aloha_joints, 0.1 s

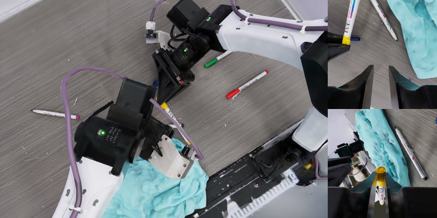R joints 14 107 65 -33 -56 23, 281 -78 101, -8 84 -53, -5 -54 -84, 13. L joints -51 103 87 -62 12 102, 244 -2 139, -4 -30 -95, -44 86 -26, 24. Camera 146 0 759, 16 -10 -98, -53 -85 0
[-0.897, 1.793, 1.520, -1.077, 0.212, 1.775, 0.28, 0.244, 1.875, 1.139, -0.581, -0.983, 0.399, 0.15]

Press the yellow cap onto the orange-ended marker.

[-0.898, 1.788, 1.515, -1.069, 0.216, 1.778, 0.29, 0.162, 1.690, 0.991, -0.436, -0.765, 0.567, 0.00]
